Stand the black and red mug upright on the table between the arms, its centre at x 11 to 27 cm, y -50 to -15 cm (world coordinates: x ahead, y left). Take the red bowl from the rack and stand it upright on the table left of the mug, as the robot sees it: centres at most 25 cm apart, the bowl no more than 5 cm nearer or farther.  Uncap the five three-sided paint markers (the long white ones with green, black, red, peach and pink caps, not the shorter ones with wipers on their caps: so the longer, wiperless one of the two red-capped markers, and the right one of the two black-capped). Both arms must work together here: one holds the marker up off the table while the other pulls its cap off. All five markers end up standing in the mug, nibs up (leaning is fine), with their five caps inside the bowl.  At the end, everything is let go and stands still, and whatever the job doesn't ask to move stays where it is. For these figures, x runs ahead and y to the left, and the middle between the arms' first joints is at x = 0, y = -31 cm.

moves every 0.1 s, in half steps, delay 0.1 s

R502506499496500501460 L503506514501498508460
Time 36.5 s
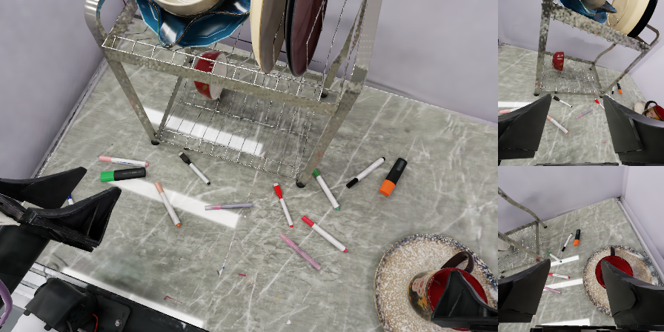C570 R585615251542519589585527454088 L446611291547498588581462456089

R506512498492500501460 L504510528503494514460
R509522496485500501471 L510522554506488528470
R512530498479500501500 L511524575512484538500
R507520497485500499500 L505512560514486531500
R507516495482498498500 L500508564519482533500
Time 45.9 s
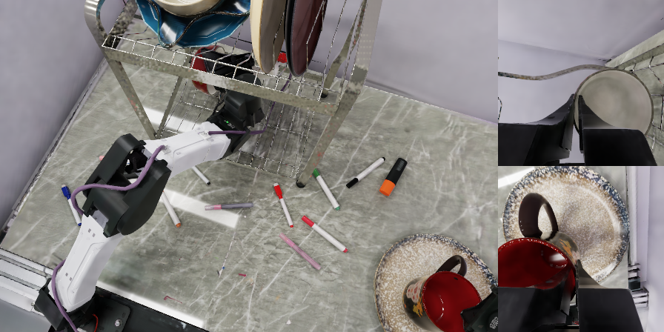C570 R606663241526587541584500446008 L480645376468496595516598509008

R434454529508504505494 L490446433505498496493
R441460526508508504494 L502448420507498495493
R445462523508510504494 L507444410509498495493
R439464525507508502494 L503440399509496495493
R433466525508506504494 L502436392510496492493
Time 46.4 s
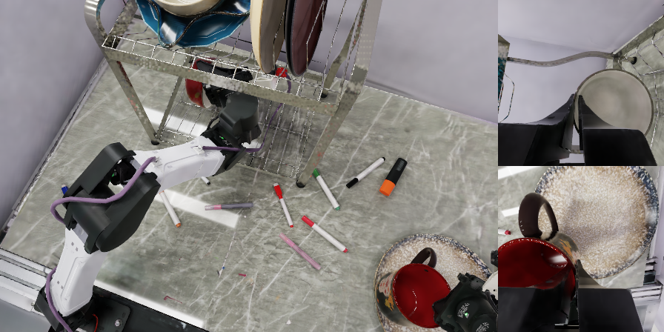C570 R592661244523589539585500448008 L479643365470497595515599507008

R436468522507506502494 L500436391510494492493
R435470520507508502494 L497442390508494493493
R455472517507508502494 L492452416506492493493
R448474515507510502494 L490460416505494492493
R442476515507510502494 L488464412505496490493
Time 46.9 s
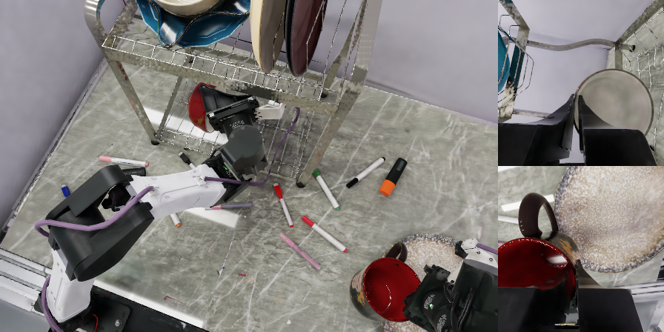C570 R579661247522590538586500450007 L482639348471496595516598509008

R436476518507506502494 L487470409504498488493
R423478518507506502494 L488470412502504478493
R423478516509508501494 L494470417503510467493
R438478517510510498494 L491474435501510468493
R434480518511510500494 L491484441497512465493
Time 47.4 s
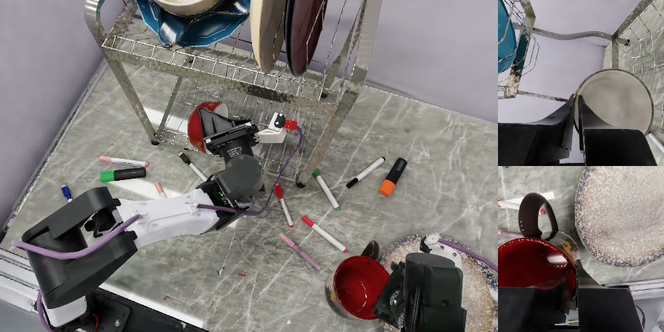C570 R565661248522590537588498453007 L482637334474497597524597509008

R432484519510512498494 L491500441494514462493
R441484518510510498494 L491510448493512471493
R431484522513508500494 L493512443492514467493
R430482524516510498494 L498514443490516463493
R441480524518510496494 L496514448489514470493
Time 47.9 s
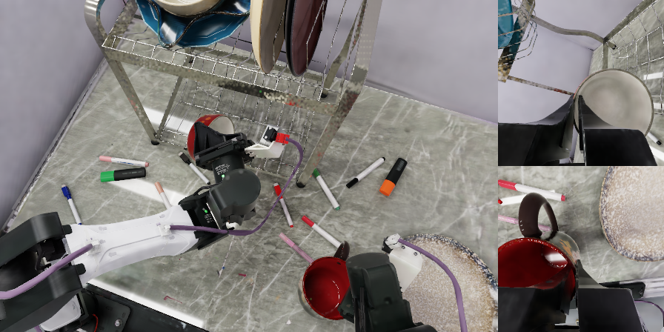C570 R552663248523590538589496454007 L481637325481504598545589505008

R429482527518508497494 L493514443487514464493
R428480531523510498494 L492520439485514461493
R442476533525508497494 L489522447486510469493
R444476534526508501494 L486526441485510465493
R452472537527508503494 L485528437481508462493
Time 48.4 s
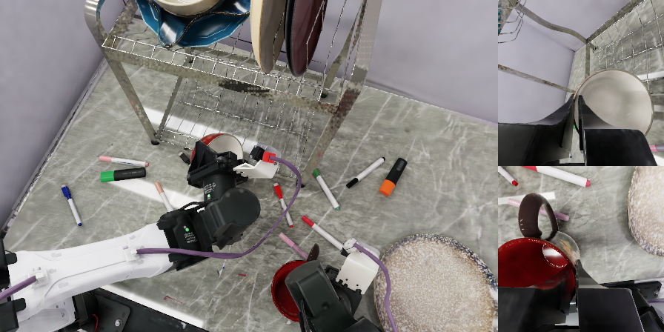C570 R539666247525588540590494457007 L482639316493514599563577494008

R464470539527508503494 L481536426478508457493
R469470537523508504494 L481536420476508453493
R482466539521510505494 L476542419474504452493
R488466537518508504494 L472550421472500453493
R489468534516506503494 L470554421468494454493
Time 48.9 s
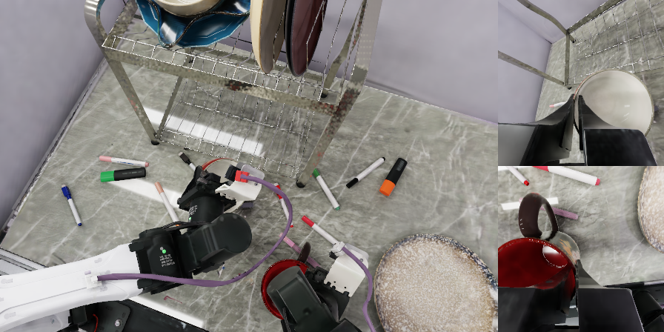C570 R535667248526586544590495456007 L481644304505527596581556480008

R489466532517506504494 L469558422468492454493
R489466532517506504494 L464560422466488455493
R489466532517506504494 L460564421467484457493
R490468529516504503494 L458566422467480457493
R491478522511502502494 L457564426470476460493
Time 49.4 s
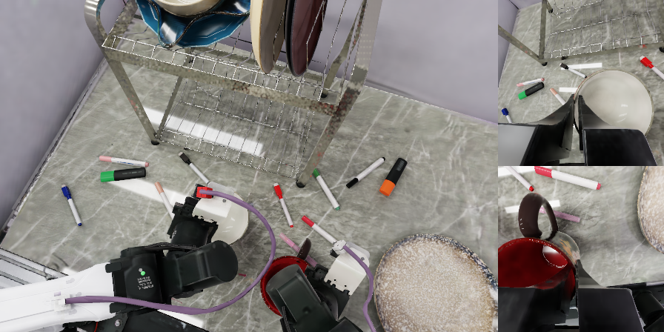C570 R534665250526584547589497454007 L478654291512544589593526475008

R495490510506502500494 L460550445477480472493
L464542456483480477493
L467536463486480480493
L468534465489482483493
L469528469491484486493
